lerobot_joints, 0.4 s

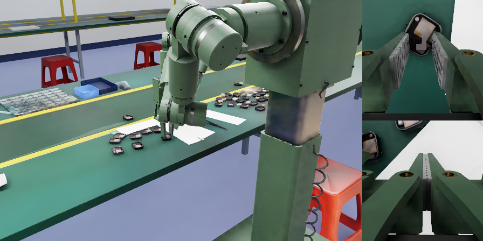R joints 152 -112 18 48 60 -65 -157, 450 107 20, 8 46 -88, 67 -69 -30, 0. L joints -113 -107 134 -95 -5 123 -45, 404 189 32, 0 0 -100, -8 -100 0, 25. Camera -527 918 584, 70 -60 -39, -65 -76 0
{"right_j1.pos": 152.5, "right_j2.pos": -111.8, "right_j3.pos": 17.9, "right_j4.pos": 48.0, "right_j5.pos": 60.0, "right_j6.pos": -65.2, "right_j7.pos": -156.9, "right_grip.pos": 0, "left_j1.pos": -113.2, "left_j2.pos": -107.2, "left_j3.pos": 134.1, "left_j4.pos": -94.7, "left_j5.pos": -5.1, "left_j6.pos": 122.9, "left_j7.pos": -44.8, "left_grip.pos": 29}

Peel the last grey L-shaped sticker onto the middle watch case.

{"right_j1.pos": 152.5, "right_j2.pos": -111.8, "right_j3.pos": 17.9, "right_j4.pos": 48.0, "right_j5.pos": 60.0, "right_j6.pos": -65.2, "right_j7.pos": -156.9, "right_grip.pos": 0, "left_j1.pos": -113.7, "left_j2.pos": -110.7, "left_j3.pos": 136.0, "left_j4.pos": -97.4, "left_j5.pos": -4.5, "left_j6.pos": 128.0, "left_j7.pos": -47.6, "left_grip.pos": 31}
